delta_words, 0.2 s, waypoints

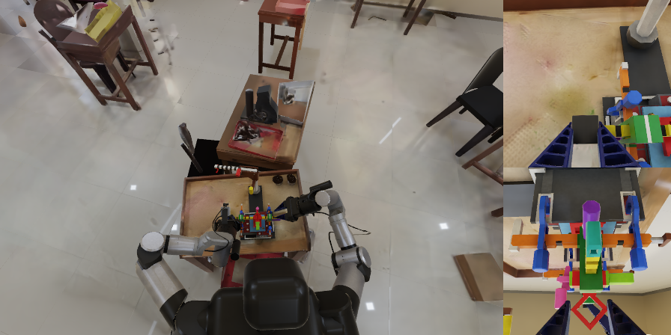R 102 1146 384, -70 71 -2, 4 1 -100, 32. L -128 1163 376, 2 69 72, 100 -4 1, 21. Camera 1338, -2 87 50, 100 2 0

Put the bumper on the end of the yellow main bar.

R right 0 L down 5 tipaway 0 close 21
